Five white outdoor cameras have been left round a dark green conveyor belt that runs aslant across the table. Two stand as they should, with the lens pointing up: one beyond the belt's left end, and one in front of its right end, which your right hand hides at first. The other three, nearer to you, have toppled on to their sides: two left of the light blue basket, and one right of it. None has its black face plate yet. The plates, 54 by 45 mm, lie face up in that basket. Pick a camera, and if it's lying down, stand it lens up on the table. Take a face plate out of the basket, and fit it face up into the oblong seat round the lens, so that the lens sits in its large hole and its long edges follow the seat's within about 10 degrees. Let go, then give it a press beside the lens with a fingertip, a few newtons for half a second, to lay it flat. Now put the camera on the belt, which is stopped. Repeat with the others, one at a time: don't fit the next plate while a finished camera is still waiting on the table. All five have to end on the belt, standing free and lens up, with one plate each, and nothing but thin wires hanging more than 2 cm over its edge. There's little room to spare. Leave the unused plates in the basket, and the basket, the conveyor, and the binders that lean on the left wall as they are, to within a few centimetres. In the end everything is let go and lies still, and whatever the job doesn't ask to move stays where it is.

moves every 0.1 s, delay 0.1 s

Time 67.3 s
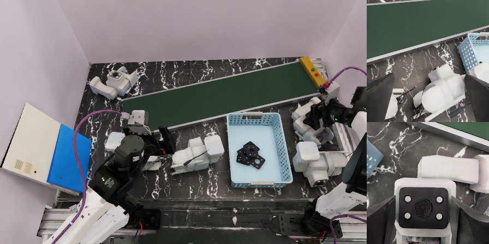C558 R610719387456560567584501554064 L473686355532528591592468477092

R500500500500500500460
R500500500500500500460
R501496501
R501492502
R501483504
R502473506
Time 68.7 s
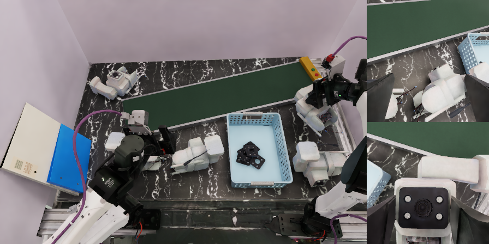C558 R607695397461561569587501549064 L473686355532528591592468477092

R491473545501509501490
R494479545501509500490
R494477548503509500490
R494475550505508499490
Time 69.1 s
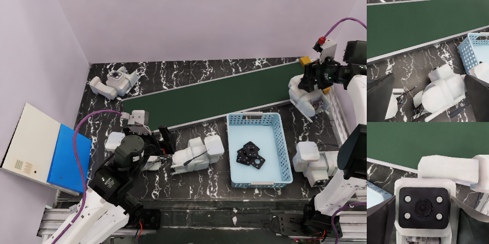C558 R603693410464564569590503543064 L473686355532528591592468477092

R495478550506508499490
R496480551507507499490
R496483550506507499490
R497486550506507499490
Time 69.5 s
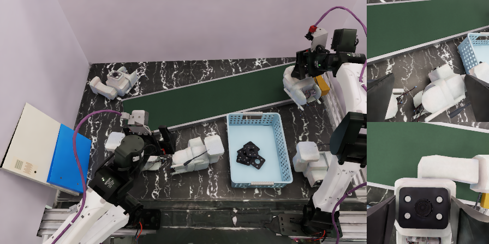C558 R600694425469564570592503538064 L473686355532528591592468477092

R498487546507506499490
R498488540507505499490
R499484529507504499490
R501481525507503499490
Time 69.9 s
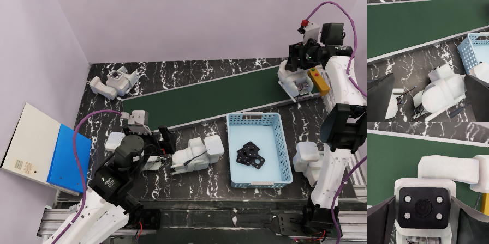C558 R599699437472565571594504534064 L473686355532528591592468477092

R500479521508502499490
R500477521508502499490
R499479519508501499490
R498479517508501499490
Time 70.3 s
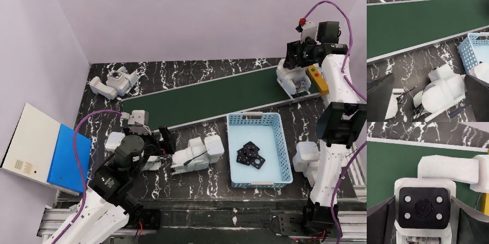C558 R599702442474565571595504532064 L473686355532528591592468477092

R499478514508501499490
R499477512508501499490
R499475514509500499490
R500475515509500498490
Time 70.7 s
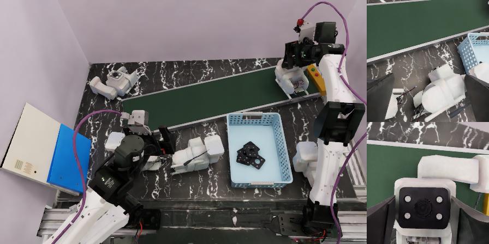C558 R599705445474566571595504531064 L473686355532528591592468477092

R499475513509500498490
R499474510508500499490
R499473507508500499490
R499472507508500499490
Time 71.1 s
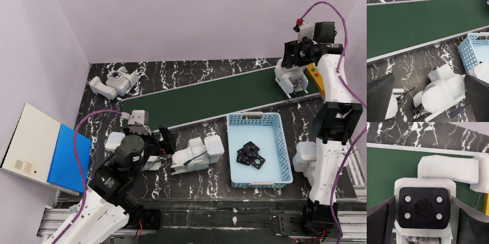C558 R599705446475566571595504531064 L473686355532528591592468477092

R499472508509500499490
R499472508509500499490
R499473508508500499490
R499473508508500499490
R500476507507500499490
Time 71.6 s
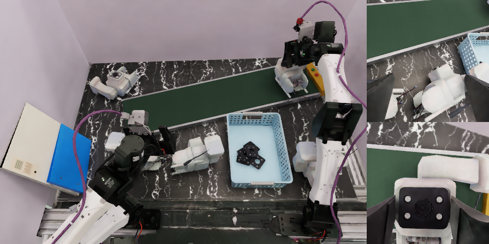C558 R599705446475565571595503530064 L473686355532528591592468477092

R500491503503500499490
R500502499
R501503499
R500503499
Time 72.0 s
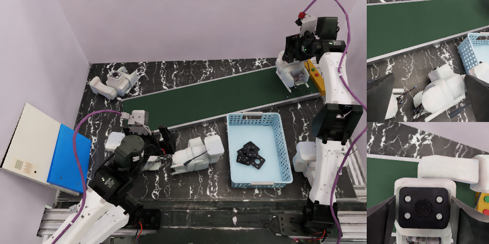C558 R599698449475560576595500531064 L473686355532528591592468477092

R500503499
R500503499
R500503499
R500503499
R500503499
R500503499
R500503499
R500502499
hold
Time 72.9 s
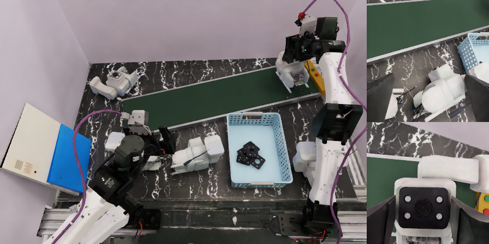C558 R599699448476561575595500530064 L473686355532528591592468477092

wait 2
R500498500
R500498500
R500498500
R500498500
R500498500
R500498500
R500501501
R500505501
R500514504
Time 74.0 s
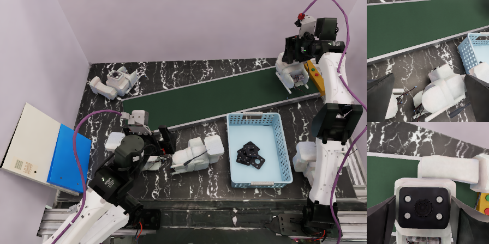C558 R599700448476562575595501530064 L473686355532528591592468477092

R499516505501499500490
R499506506503499500490
R499499508505499500490
R499497509506498500490
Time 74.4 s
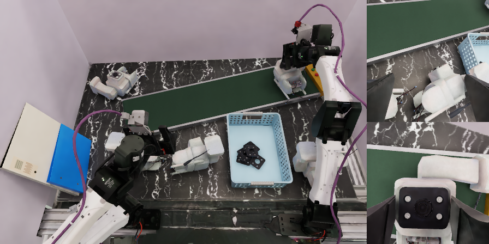C558 R599709448475565572595503530064 L473686355532528591592468477092

R499500508505498500490
R499499506504498500490
R498498505504498500490
R498500504504498500490
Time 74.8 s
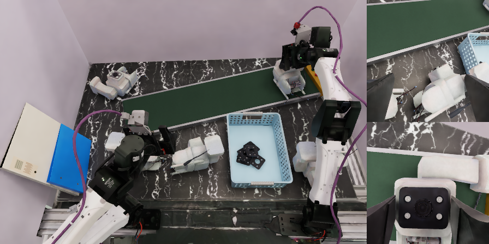C558 R599711449475564573595502530064 L473686355532528591592468477092

R498502503503498500490
R498502501
R498503500
R498504499
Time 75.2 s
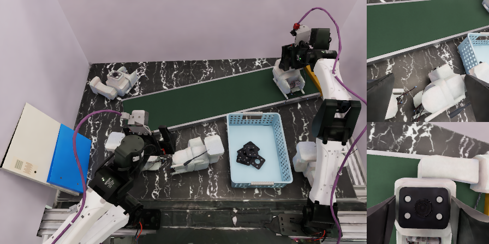C558 R599712451475562575595500531064 L473686355532528591592468477092

R498504498
R498503498
R498503498
R497503498
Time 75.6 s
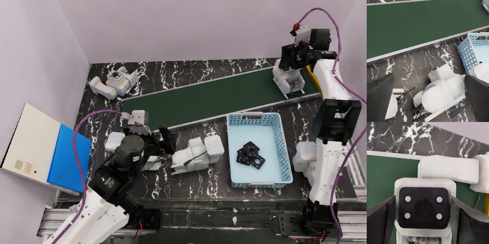C558 R599712451475561575595500531064 L473686355532528591592468477092

R498503498
R498503498
R498503498
R498503498
R498503498
R498503499
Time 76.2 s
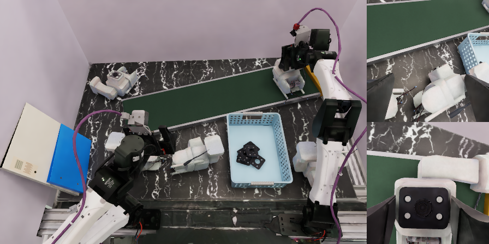C558 R599712451475561575595500531064 L473686355532528591592468477092

R498503499
R499503498
R499503499
R500503499
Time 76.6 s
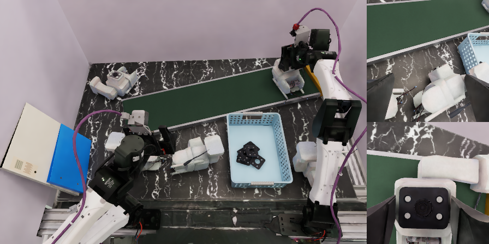C558 R599712451474561575595500533064 L473686355532528591592468477092

R500503499
R500503499
R500503499
R500503499
R500503499
R500502499
R500502499
R500502499
R500502499499501500526
R500502499499501500526
R500502499499501500525
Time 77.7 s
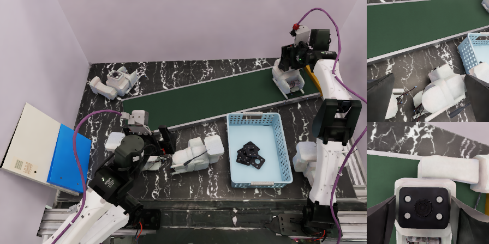C558 R599712451474561575595500533075 L473686355532528591592468477092

R501502499
R501502499
R501502500
R501502500
R501498499
R502495498
R502487496
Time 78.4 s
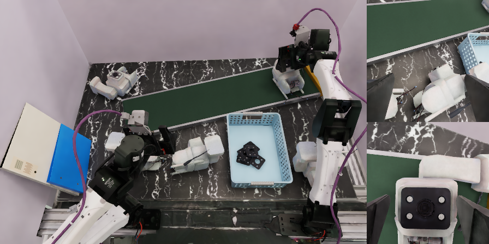C558 R599712450474561575595501532089 L473686355532528591592468477092

R503478495
R504462491
R505447488503500499500
R505435479504501499500
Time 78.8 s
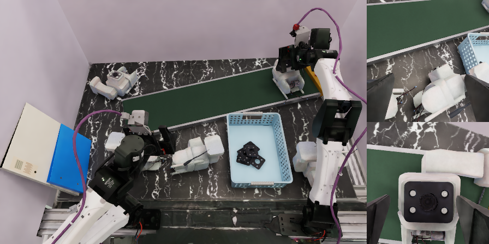C558 R598711448473564572595503532089 L473686355532528591592468477092

R503428470504500499500
R501425457503501498500
R502426450503502498500
R503445446501503498500
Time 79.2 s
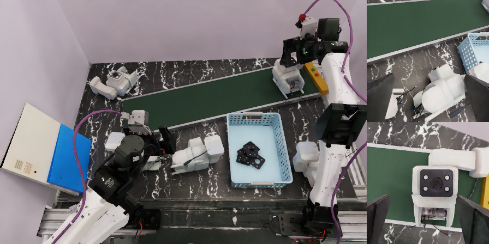C558 R597694441474562574595502532089 L473686355532528591592468477092

R504465447499504498500
R506482453498505498500
R507494456497506497500
R508499457498508497500
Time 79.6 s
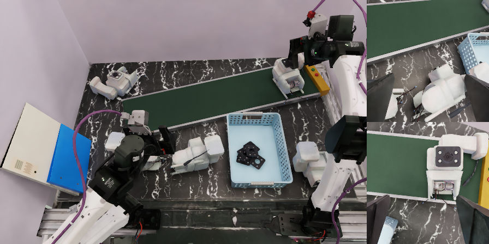C558 R595682424475563573595502531089 L473686355532528591592468477092

R508500456499508496500
R507499458501509496494
R506498462503508495494
R506501464504508495495
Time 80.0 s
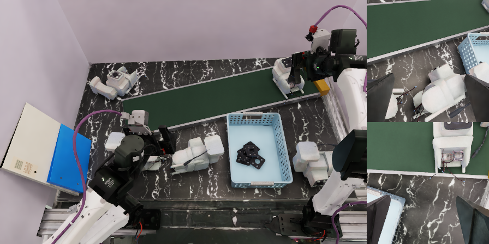C558 R596685408480569570597502526086 L473686355532528591592468477092

R507500478504507496500
R505502478504507496500
R504503477504507496500
R503510468502508496500
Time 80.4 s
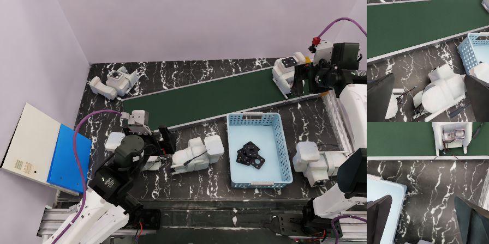C558 R596687396485570570598500520084 L473686355532528591592468477092

R504503476502506496500
R505500477503507496500
R505503475503507496500
R503511465500508496500
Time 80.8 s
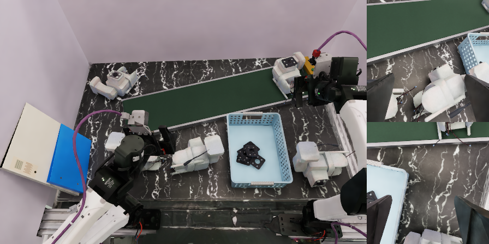C558 R595690386489571570599499516084 L473686355532528591592468477092

R503507473501506496500
R504502474501507496500
R505506470500507496500
R504511461498508496500
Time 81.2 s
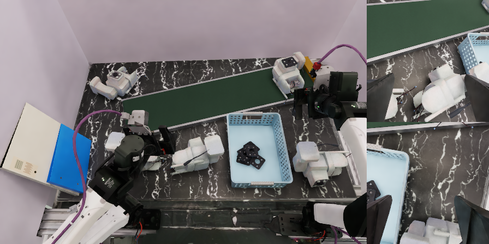C558 R594692376494571570599497512084 L473686355532528591592468477092

R504509468497507497500
R504506467497507497500
R505507465496508496500
R504512456494508496500
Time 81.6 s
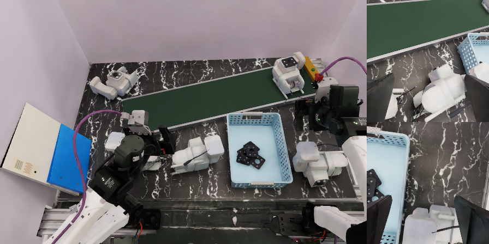C558 R593693365498571571600496508084 L473686355532528591592468477092

R505509464495507496500
R506508467496507497500
R507511472495508497500
R506513471494507497500
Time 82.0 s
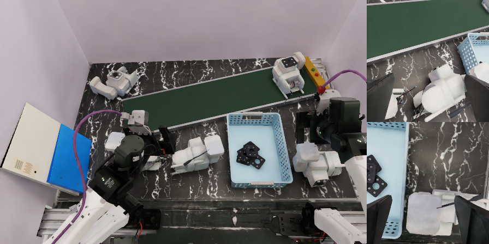C558 R592693354501571570600494504084 L473686355532528591592468477092

R505511474495506496500
R507508481496506496500
R507509485496506496500
R507509488496505497500
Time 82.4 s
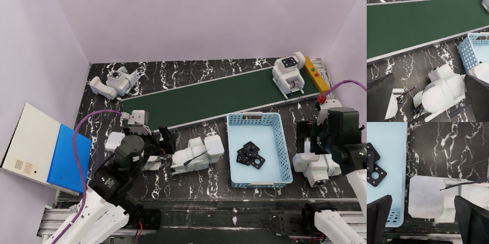C558 R592695347504573569600494501084 L473686355532528591592468477092

R507509488496505497500
R507508489496505497500
R506508490497504497500
R506507492497504497500
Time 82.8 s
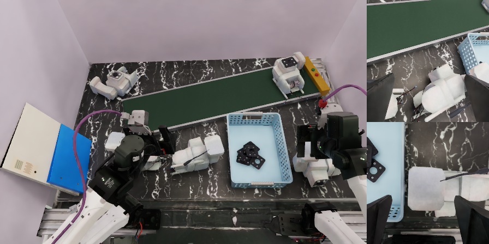C558 R592696344505574567600493499084 L473686355532528591592468477092

R506509494497504497500
R507509497497504497500
R507509499497503497500
R507507500498503497500
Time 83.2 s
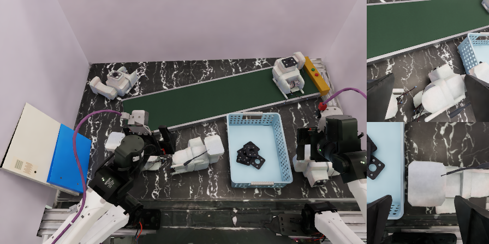C558 R592697342506574567600493498084 L473686355532528591592468477092

R506504500498503497500
R506503501499503497500
R506503501499503497500
R506503501499502497500
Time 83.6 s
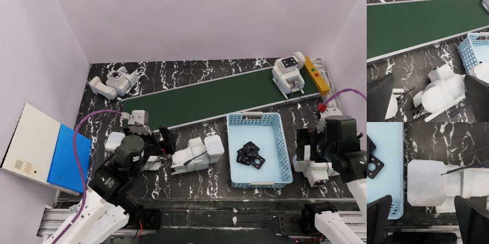C558 R592698341506575566600493498084 L473686355532528591592468477092

R505503501499502497500
R504502501
R503501501
hold
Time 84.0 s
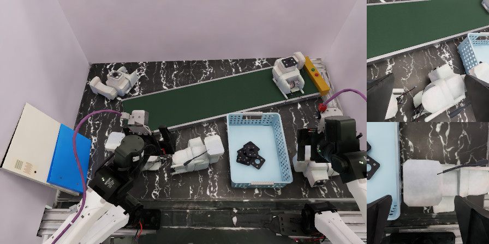C558 R593698341510575566599491496084 L473686355532528591592468477092

hold
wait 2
R499504502
R500509504
R500515506
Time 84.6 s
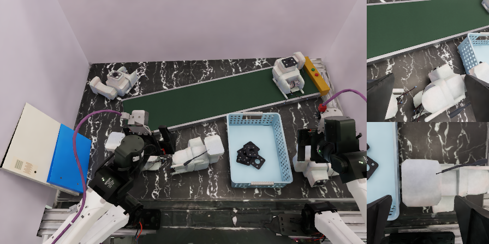C558 R594699341510575565599490496084 L473686355532528591592468477092

R500514509
R500511510
R499507511503499501500
R499505511503499501500
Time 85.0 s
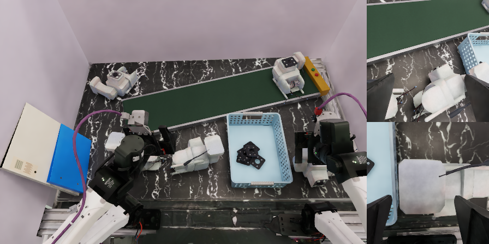C558 R594705342510577563599490496084 L473686355532528591592468477092

R499505510503499501500
R499506509
R500506509
R500504508
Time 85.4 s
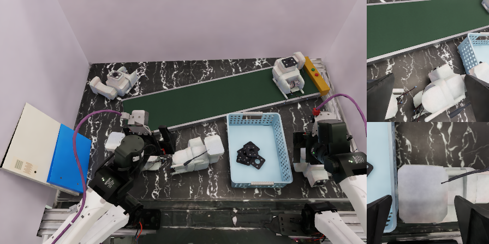C558 R594708343510576564599490496084 L473686355532528591592468477092

R500501507
R499499506
R498498505
R498498504
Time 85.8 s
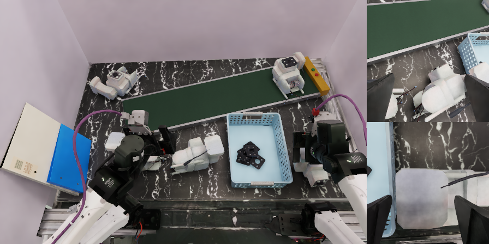C558 R594709344511576565599490495084 L473686355532528591592468477092

R498499503
R499499502
hold
hold
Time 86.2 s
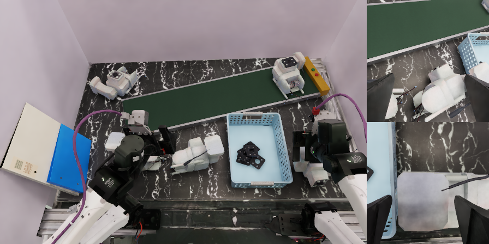C558 R594708345509575566599491496084 L473686355532528591592468477092

hold
hold
R500500500500500500495
R500500500500500499495
R500500500500500499495
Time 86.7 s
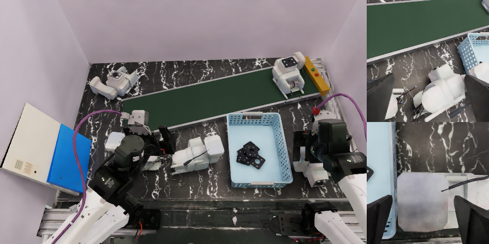C558 R594708345509575566600491496081 L473686355532528591592468477092

R500500500500500500495
R500500500500500500495
R500500500500500500495
R499500500500500500495
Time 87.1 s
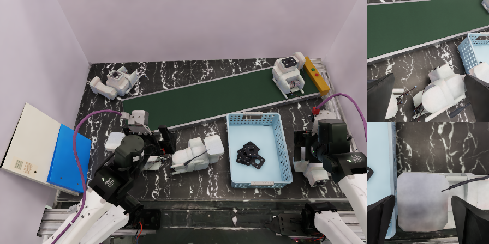C558 R594708345509575566600491496075 L473686355532528591592468477092

R499500500500500500495
R500500500500500500495
R501500500500500500495
R501500500500500500495
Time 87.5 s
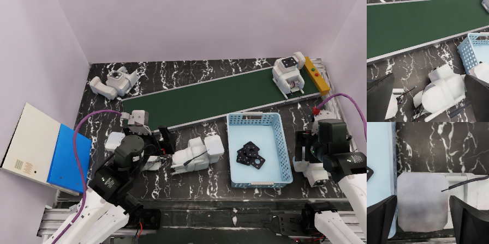C558 R594708345509575566600491496069 L473686355532528591592468477092

R499500500500500500495
R499500500500500500495
R499500500500500500495
R501500500500500500495
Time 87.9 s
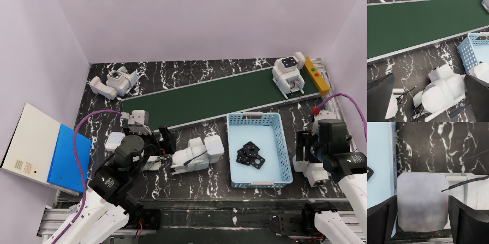C558 R594708345509575566600491496063 L473686355532528591592468477092

R501500500500500500495
R501500500500500500495
R499500500500500500495
R500500500500500500495
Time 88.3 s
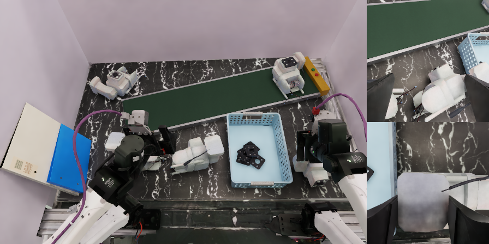C558 R594708345509575566600491496059 L473686355532528591592468477092

R500500500500500500495
R501502504500500500508
R501505509
R501506520
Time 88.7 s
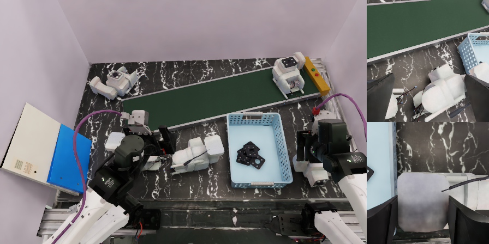C558 R594708346509575566600491497059 L473686355532528591592468477092

R502507529500499501500
R503508534
R504509535498499502500
R505508534498499502500
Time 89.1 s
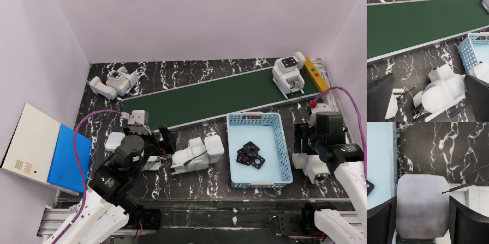C558 R594710355508574567600491497059 L473686355532528591592468477092

R505508534498499503500
R505511532495499503500
R504511531493499503500
R503513530488500503500
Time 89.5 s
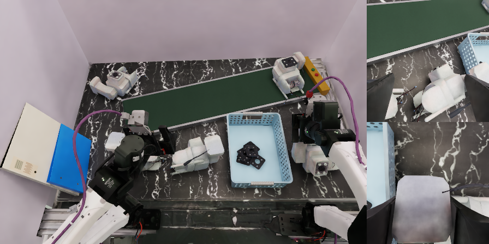C558 R595715366506577564600494498059 L473686355532528591592468477092

R503513528484500503500
R504512525481501503500
R503511522478501503500
R503511519477501503500
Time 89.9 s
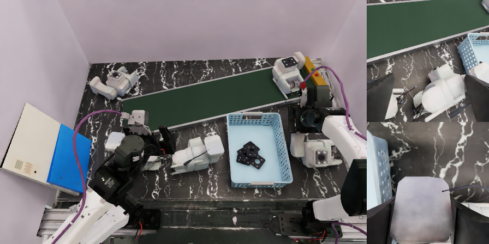C558 R597722375505587549600495498059 L473686355532528591592468477092

R503510517476501503500
R503513513478501503500
R503513508481501503500
R502509502487501503500
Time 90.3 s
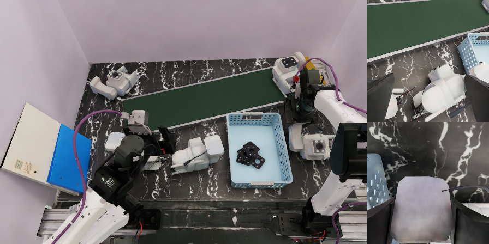C558 R597728383504596528600496498059 L473686355532528591592468477092

R501506500491501503500
R501505499495501502500
R501506499496501502500
R501507500496501502500
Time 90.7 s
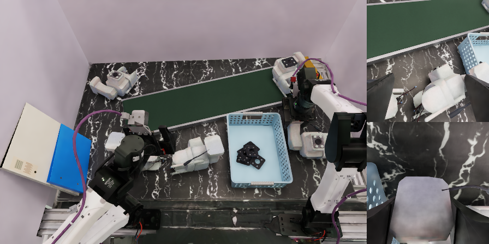C558 R598732385503598521600497498059 L473686355532528591592468477092

R501506500497501502500
R501504500497501502500
R501503499497501502500
R501503499498502502500
